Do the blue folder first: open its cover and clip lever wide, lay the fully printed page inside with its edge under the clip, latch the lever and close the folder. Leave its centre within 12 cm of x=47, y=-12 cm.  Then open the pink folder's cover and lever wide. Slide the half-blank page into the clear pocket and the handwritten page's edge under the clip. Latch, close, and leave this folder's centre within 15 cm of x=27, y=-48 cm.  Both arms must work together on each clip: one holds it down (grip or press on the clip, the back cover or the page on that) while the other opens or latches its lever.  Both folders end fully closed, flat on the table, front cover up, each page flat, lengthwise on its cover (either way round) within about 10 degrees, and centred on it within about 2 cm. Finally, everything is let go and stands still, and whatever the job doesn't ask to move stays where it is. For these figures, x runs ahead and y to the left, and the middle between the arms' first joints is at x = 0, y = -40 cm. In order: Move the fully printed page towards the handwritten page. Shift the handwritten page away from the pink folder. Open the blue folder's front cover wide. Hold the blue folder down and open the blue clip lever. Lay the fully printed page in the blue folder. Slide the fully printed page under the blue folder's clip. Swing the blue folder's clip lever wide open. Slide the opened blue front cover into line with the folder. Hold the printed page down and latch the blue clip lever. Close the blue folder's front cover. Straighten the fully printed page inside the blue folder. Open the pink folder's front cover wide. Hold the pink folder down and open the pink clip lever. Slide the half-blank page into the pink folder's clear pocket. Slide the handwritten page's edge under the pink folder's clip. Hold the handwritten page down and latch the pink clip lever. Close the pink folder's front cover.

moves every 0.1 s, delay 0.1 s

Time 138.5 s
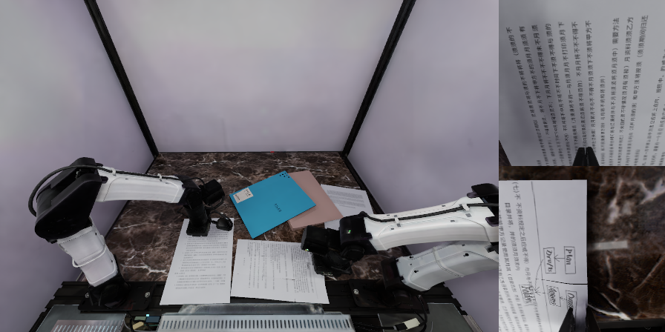C541 R560664311496599510599505488008 L458665343502600501496501400001

R496473509494490498493 L507478520511512490500
R494461508501492499493 L509487524513515489506
R495455510505495498493 L510493526514516488506
R497460512507498497493 L509497521512514489500
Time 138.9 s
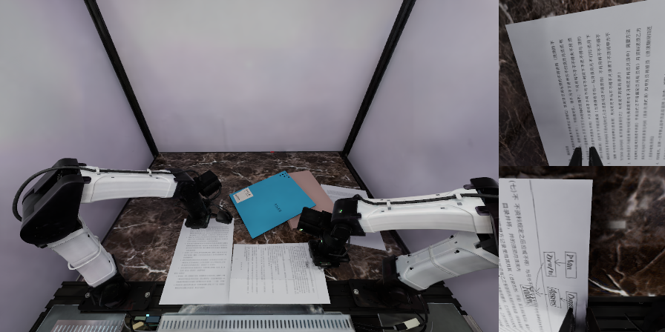C541 R558657311496599490600504495008 L460658349509599508487510401007

R497459513508499497493 L511496521513514489500
R497459513508500495493 L514494522514514489500
R496461514508501496493 L515492520514513489500
R491459515508502498493 L515492521515513489507
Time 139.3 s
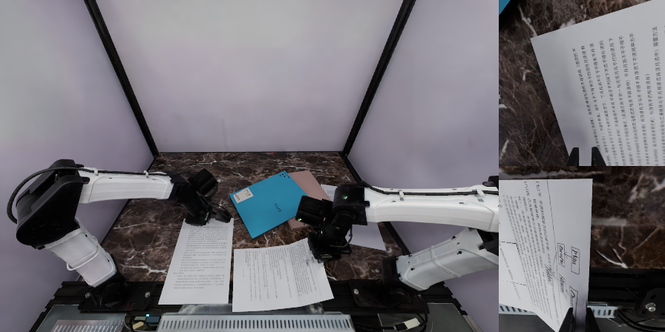C541 R554645311494599489600506498008 L461659354517597516477520405009

R490462514508503499493 L515492521515513489507
R489464513507503499493 L514491521516512489505
R485462514508504501493 L515490522516513489505
R483462514508504502493 L515490523517513489500
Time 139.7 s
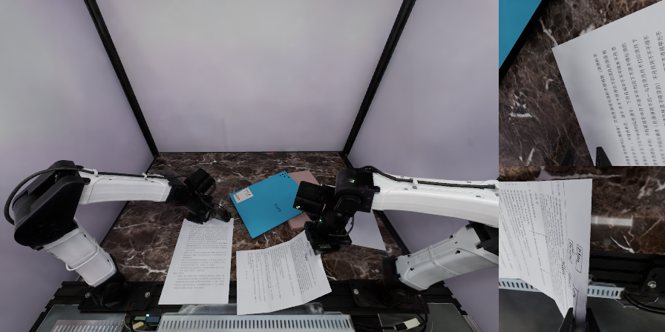C541 R549632311490599489600510500008 L463659359524594525468532411016

R482463515508505502493 L516489523517513489500
R479464515507505503493 L516488523518512490500
R476465515507505504493 L517488523519512491500
R476468515507505505493 L516488522519512492500
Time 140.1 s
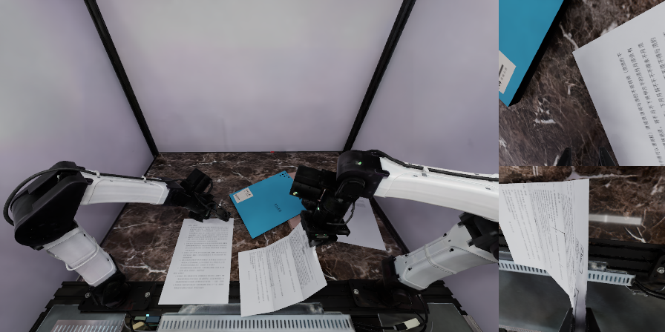C541 R542620311484598489599516499008 L465659365532589533462544419020

R472469514508505507493 L515489523519511492507
R469470515508505508493 L514491524519511493507
R467472515508506508493 L514492523518510493505
R463473516507506509493 L514493523519511494505
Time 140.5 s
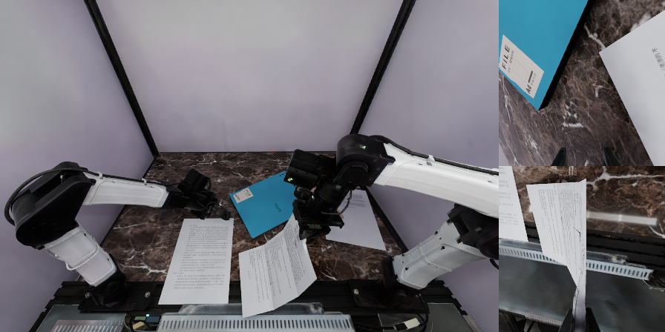C541 R533611311475596489597525499008 L468658370539582543457557430026

R462474515507507509493 L514493522520511494500
R463476515507507509493 L514491521519511494500
R461476514507507509493 L512491516515508494500
R459476514507507510493 L510489511511506494500
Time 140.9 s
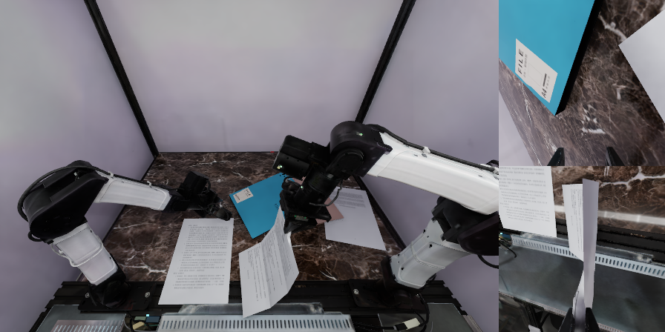C541 R523603311467593488594534499008 L470658375544575550452566443030

R461479515508507509493 L508490506507504495500
R459479512508507510493 L506492503505503496500
R457479509507507510493 L504494502503502496500
R462480510507507510493 L504494502503502496500
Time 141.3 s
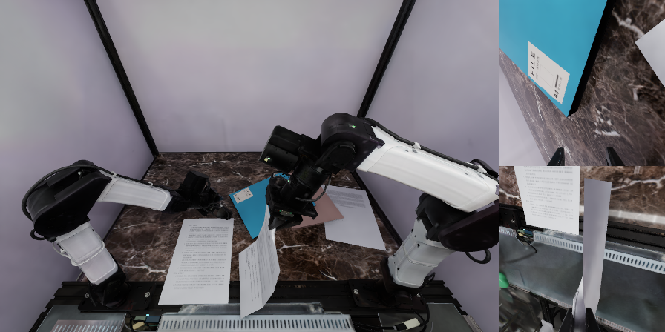C541 R513598310460591488591541498008 L472657377547571552451570448030

R460480507507508510493 L503495501502501497500
R460480504507509510493 L502496501
R464481505508508509493 L501497501
R464485502508509509493 L501498500
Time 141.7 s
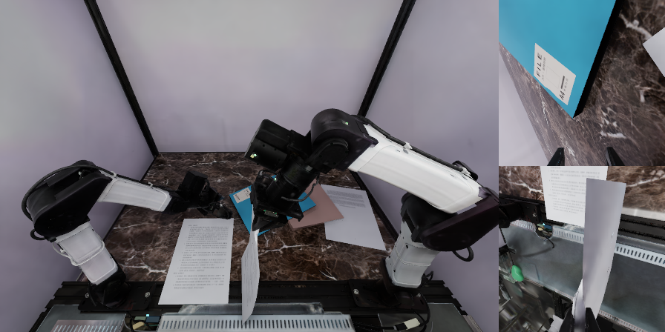C541 R503593305453587486588547499008 L472656378549569553453572450030

R467488502508510508493
R472489506508510507493
R471489505509510508493
R474491508509511508493
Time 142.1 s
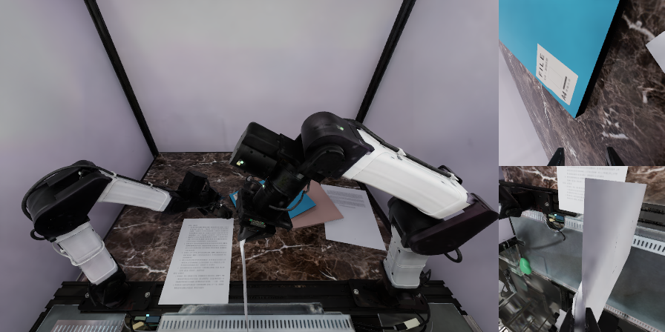C541 R496591299450585484586550499008 L473656378550569553453573450030

R474492507509511508493
R476491511509510508493
R476490513509510509493
R476490515509510509493
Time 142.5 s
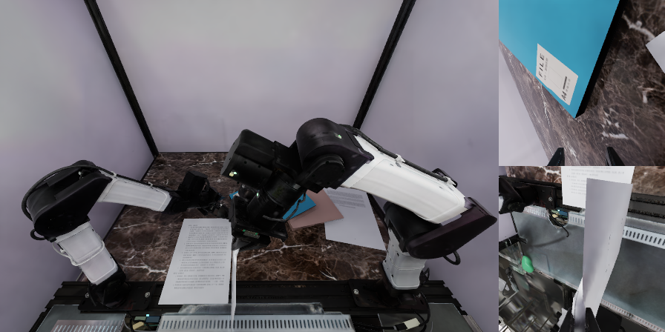C541 R493591295449585484586551498008 L473656378550569553453573450030

R477490514509510509493
R477491513509510508493
R477491513509510508493
R477490514509510508493
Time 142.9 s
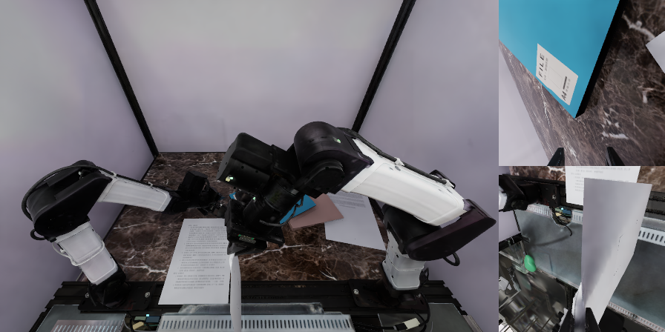C541 R492591292448584485585553498008 L473656378550569553453573450030

R478491514509510508493
R480490517509510508493
R482491519509510508493
R483491520509510508493
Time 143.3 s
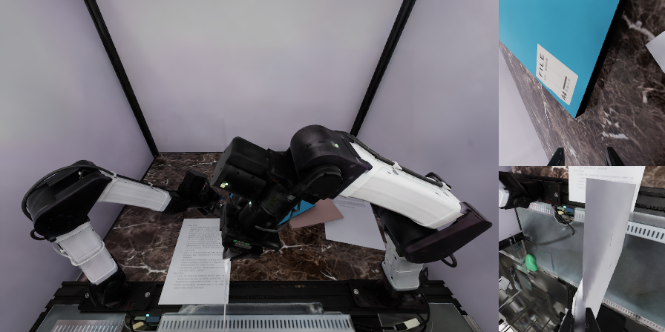C541 R490591290447584485585553498008 L473656378550569553453573450030

R483491521509510508493
R484491521509510507493
R485492520509510507493
R486493519508509506493
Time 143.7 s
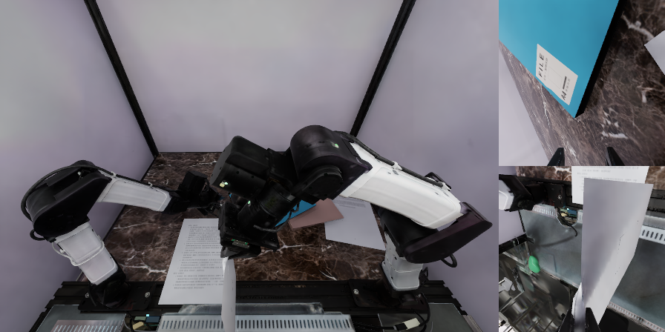C541 R489590291445583487584555497008 L473656378550569553453572450030

R489494516507507505493
R493496513506505503493
R496498510505504501493
R499499507503502500493
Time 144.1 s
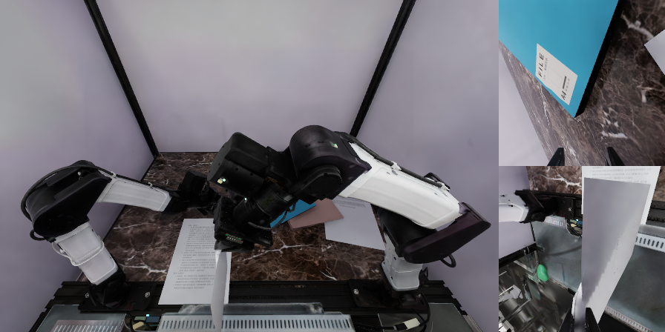C541 R486589294441580494581559495008 L472656378549569553453572450030

R501500503
R503502501
R503502500
R503502500
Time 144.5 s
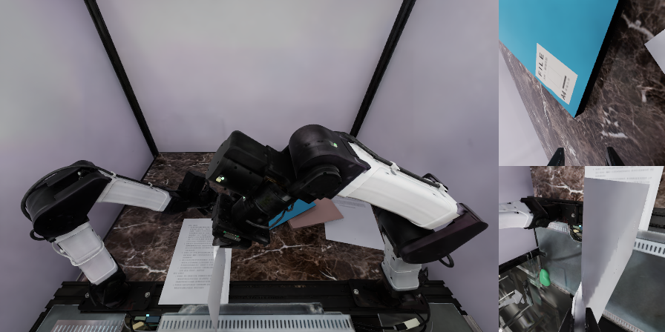C541 R485588296440580497580560495008 L472656378549569553453572450030

R503502499
R503502499
R503502499
R502502499
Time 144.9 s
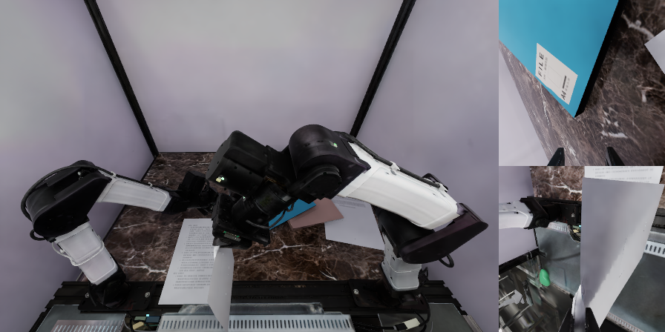C541 R485588296440580497580560495008 L472656378549569553453572450030

R502502500
hold
hold
hold
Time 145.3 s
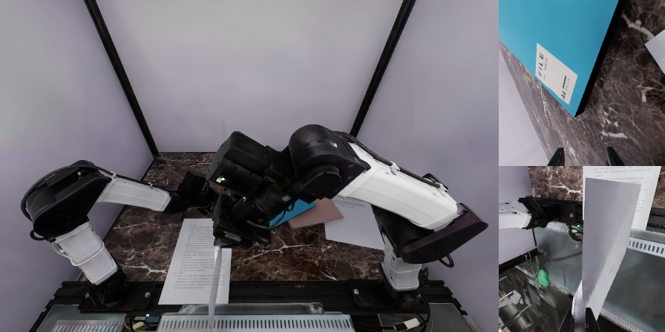C541 R485588296441581497581559495008 L472656378549569553453572450030

hold
hold
hold
hold
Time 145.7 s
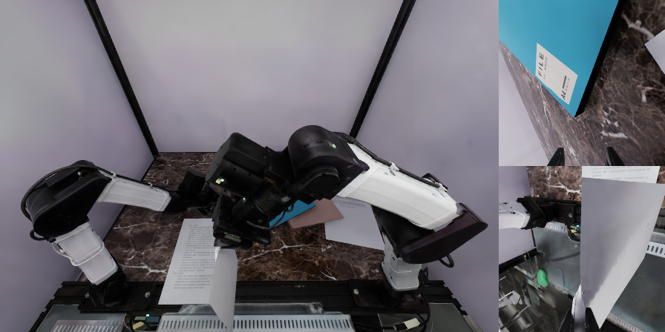C541 R485589295441581496581558495008 L472656378549569553453572450030

R500498500
R500498500
R500498500
R500498500
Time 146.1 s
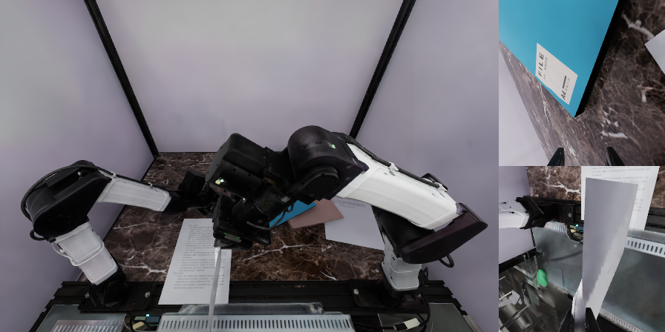C541 R485589295442581496581558495008 L472656378549569553453572450030

R500498500
R500498500
R500498500
R500498500
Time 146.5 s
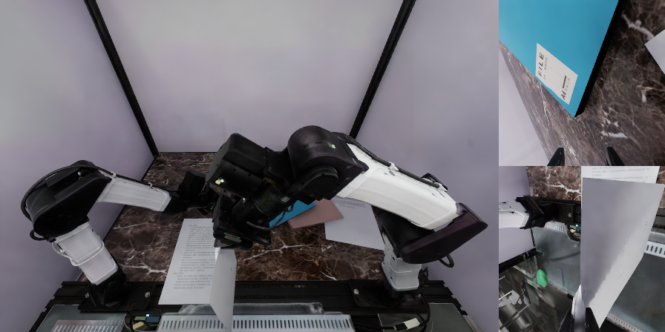C541 R485589295442581496581558496008 L472656378549569553453572450030

R500498500
R500498500
R500498500
R500498500
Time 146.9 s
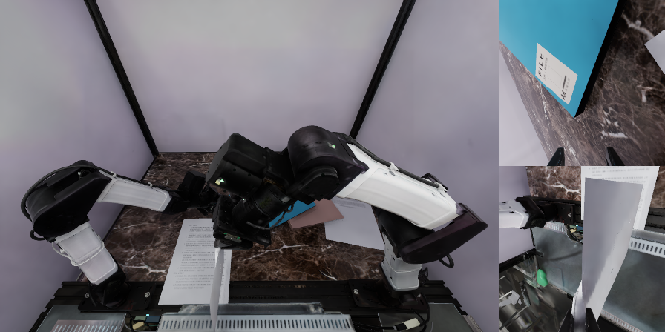C541 R485589295442581496581558496008 L472656378549569553453572450030

R500498500
R500498500
R500498500
hold
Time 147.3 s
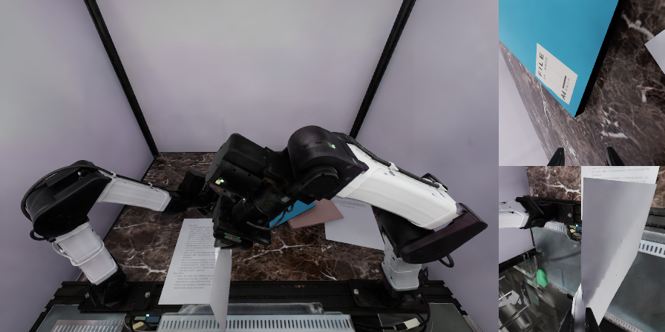C541 R485589295442581496581558496008 L472656378549569553453572450030

hold
hold
hold
hold
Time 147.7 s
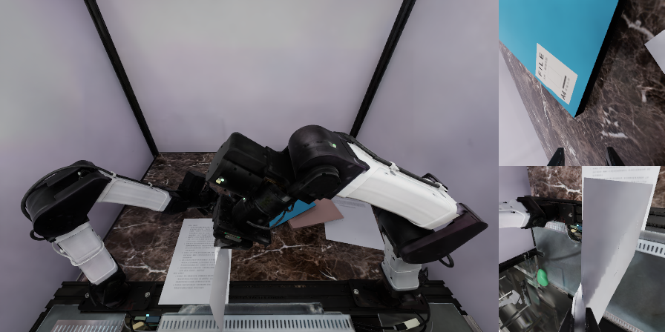C541 R485589295441581496581559496008 L472656378549569553453572450030

hold
hold
hold
hold
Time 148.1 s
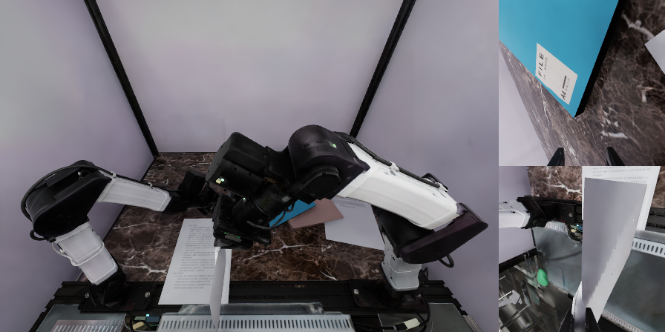C541 R485589295441581496581559496008 L472656378549569553453572450030

hold
hold
hold
hold
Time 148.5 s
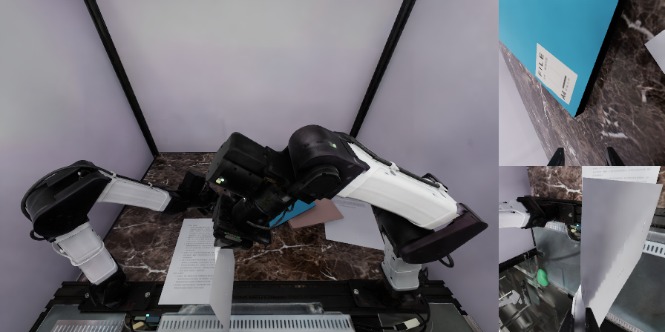C541 R485589295441581496581559496008 L472656378549569553453572450030

hold
hold
hold
hold
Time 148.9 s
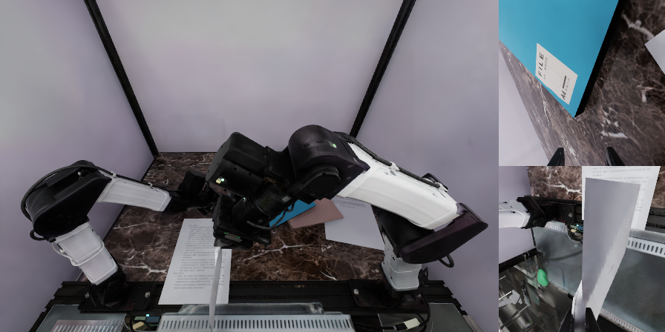C541 R485589295441581496581559496008 L472656378549569553453572450030

hold
hold
hold
hold
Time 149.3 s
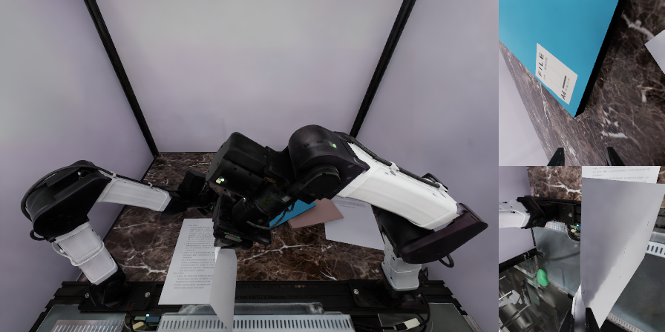C541 R485589295441581496581559496008 L472656378549569553453572450030

hold
hold
R509506500500500497493 L504505504
R518512500500500493493 L509510507501501499500
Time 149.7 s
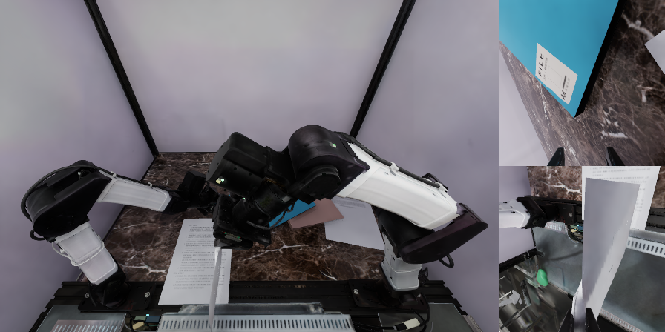C541 R485589295441581496581559496008 L472656378549569553453572450030

R527518500500500490493 L513515511
R533520500500500488493 L516518515
R538520500500500488493 L519516517502501498500
R542519500501500488493 L522509520504501497500
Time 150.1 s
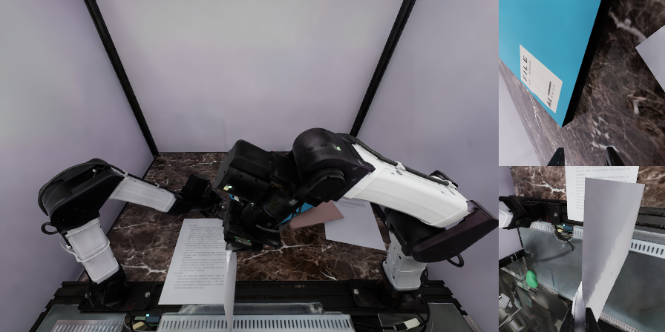C541 R492592295448585496585552496008 L473662379548571552452571448030

R546518499501500488493 L519502516505501496500
R549517499500499488493 L515499512504501497500
R550520501501500488493 L512496507503501497500
R550523502501500488493 L510496506503501498500
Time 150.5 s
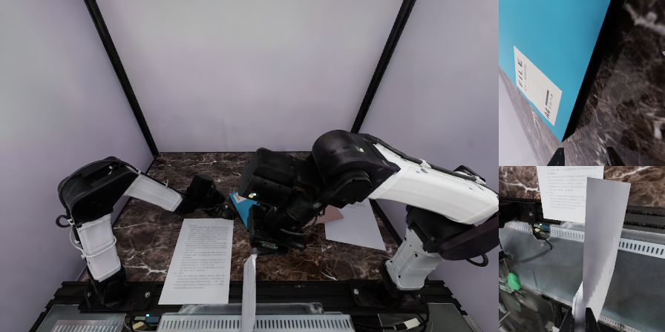C541 R505596295456590496590544496008 L476664382549569553453572449030

R539521501501499489493 L510497505502501498500
R538523501501499490493 L510498505
R538526502501499490493 L508498504
R537529502501500489493 L505500502
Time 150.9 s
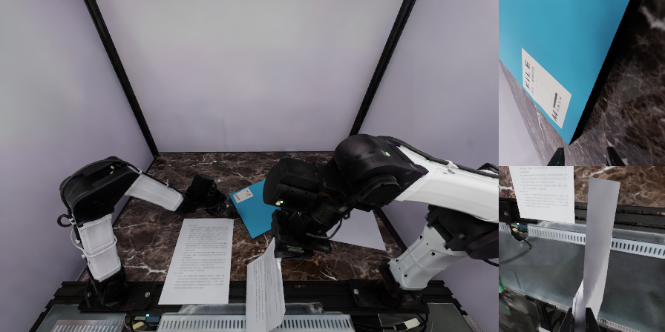C541 R517600294464593495593536496008 L478663383550568554453574451030

R536527502501500490493
R535529503501500489493
R534532503501500488493
R534534503501500487493
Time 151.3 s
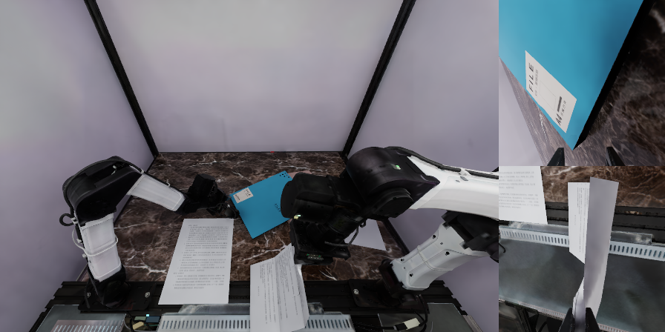C541 R529606294472596495596528496008 L478663383551567554454574451030

R535535503501500486493
R534534503501500487493
R534537503501500488493
R533539503502500489493
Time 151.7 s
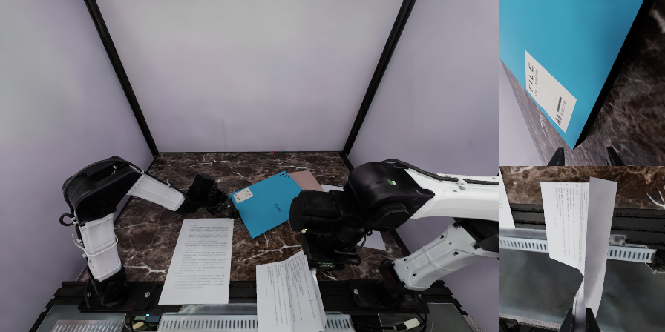C541 R538614294482598495598518496008 L478663383551567554454574451030

R529538503502500490493
R526540503502500491493
R524542504502499492493
R523541504502499493493
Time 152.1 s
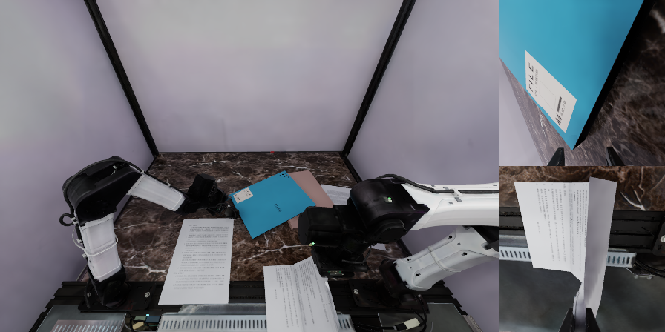C541 R547624294490599495599510497008 L478663383551567554454574451030

R523542504502500493493
R522542504502500493493
R521541504502500493493
R520544504502500494493
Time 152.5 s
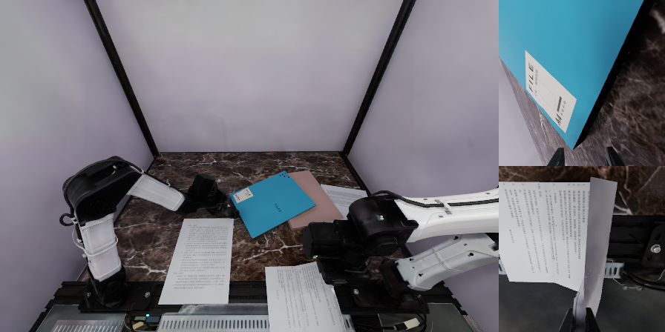C541 R554635294495600494600505497008 L478663383551567554454574451030

R518545504502500497493
R515538504502500498493
R514539504
R513539504502500498493
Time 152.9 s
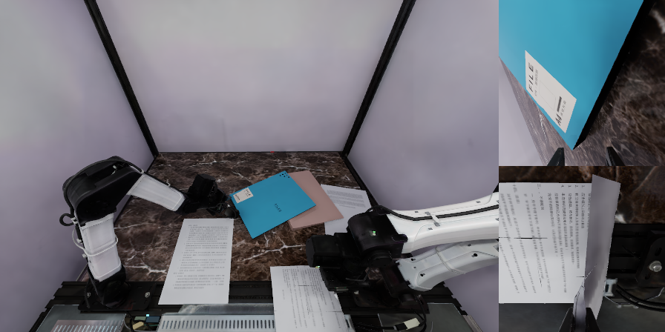C541 R558646293497600494600503497008 L478663383551567554454574451030

R518541503502500495493
R515536503502500496493
R509530504502500498493
R508527504502500497493
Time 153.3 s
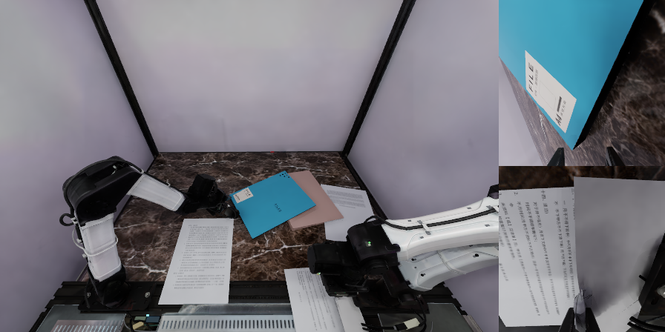C541 R560655293496600494600504497008 L478663383551567554454574451030

R510525504502500496493
R510523503502500496493
R512522503502500495493
R513521503502500494493
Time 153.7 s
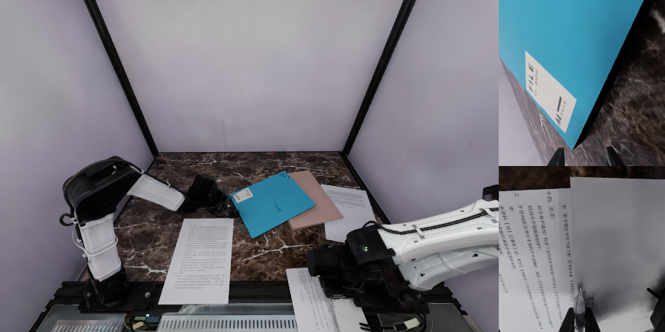C541 R560660293494600495600506497008 L479663383551567554454574451030

R513519503502500494493
R513519503502500494493
R514519503502500494493
R514518503502500494493
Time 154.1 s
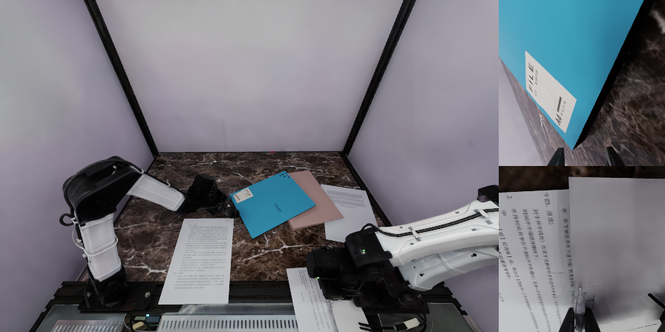C541 R560663293493600495600507497008 L479663383551567554454574451030

R514516503502500493493
R515515503502500493493
R515514503502500493493
R515513503502500493493
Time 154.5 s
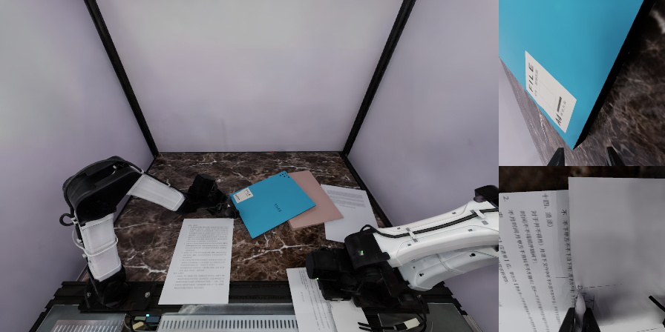C541 R560664293493600495600507497008 L479663383551567554454574451030

R515513503502500493493
R515513503502500493493
R515512503502500494493
R515509503502500494493
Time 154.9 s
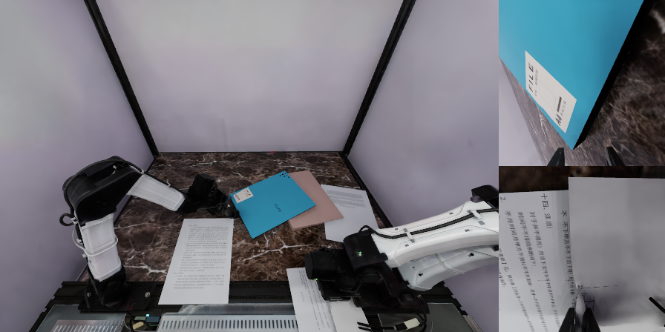C541 R559665293494600495600506497008 L479663383551567554454574451030

R515508503502500494493
R515507503502500494493
R515507503502500494493
R509501500502500494493
R503495498502500494493
R495491498502500494493
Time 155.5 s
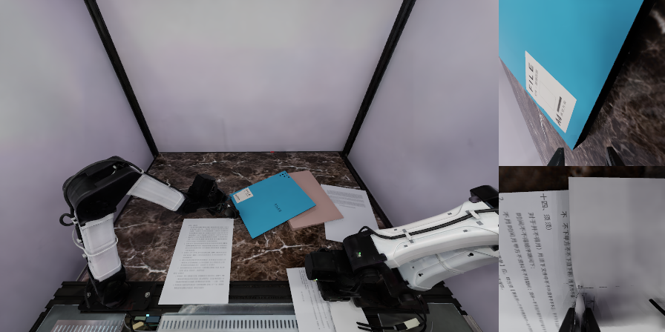C541 R559665293494600495600506497008 L479663383551567554454574451030

R486487498502500495493
R479486500501501497493
R475487500
R475483502
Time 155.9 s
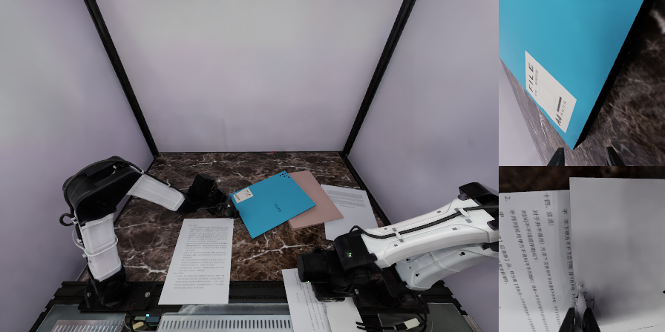C541 R555663293497600496600503498008 L479663383551567554454574451030

R476479502
R478467503
R481457503
R485451503501501497493
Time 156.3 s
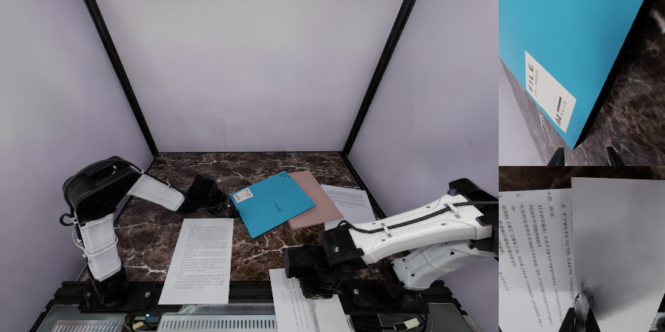C541 R545657294495600496600505498008 L479663383551567554454574451030

R488450503501501495493
R491449503500501496493
R491448503500501497493
R490445503500501499493
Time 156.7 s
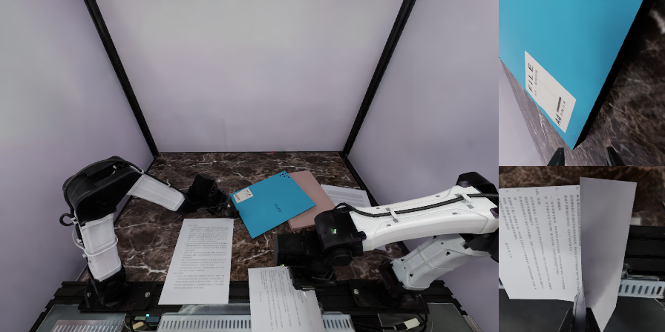C541 R536641294491600496600509498008 L478663383551567554454574451030

R488444503500501501493
R487444503500501501493
R487445503500501502493
R485447503500501504493
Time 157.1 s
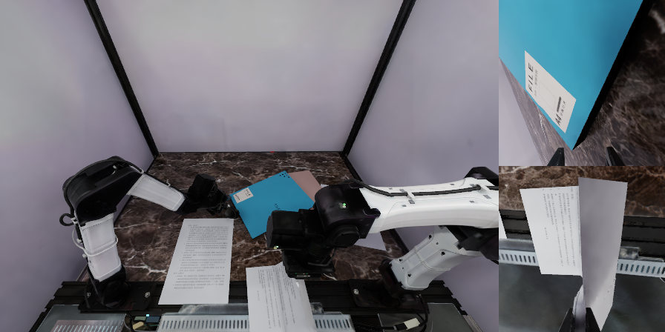C541 R528624295485599496599515498008 L478663383551567554454574451030

R484450503500501507493
R482453503499501510493
R479454503499501512493
R473456503499501514493
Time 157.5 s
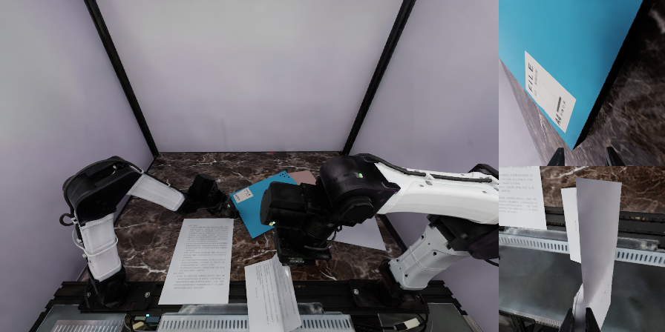C541 R520608295473596497596527497008 L478664383551567554454574451030

R468458502499501516493
R463468500499500513493
R459475500498500512493
R457482500498500510493
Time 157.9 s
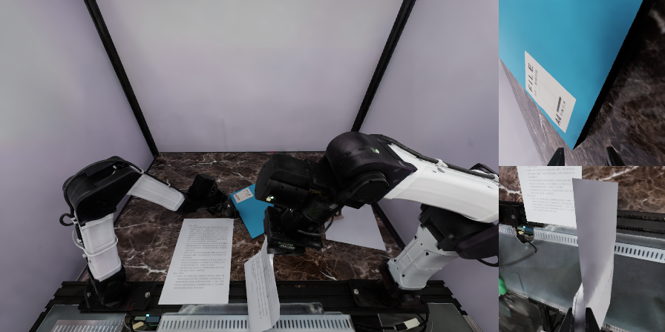C541 R510597296459591497591541497008 L478664383551567554454574451030

R461487499498500509493
R466488499498500508493
R477488499498500507493
R480488498498500507493
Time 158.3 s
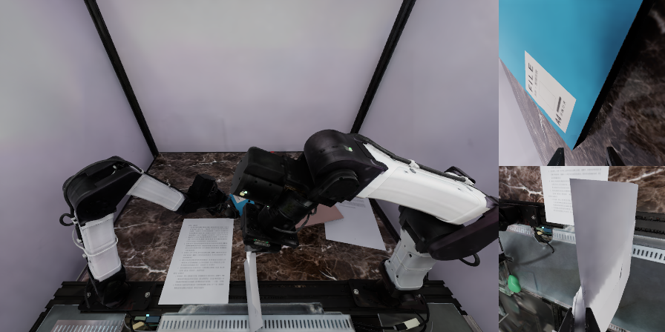C541 R499595296454589497589545497008 L478664383551567554454574451030

R483489498498500506493
R481488498498500507493
R481489498498500506493
R484491498498500506493
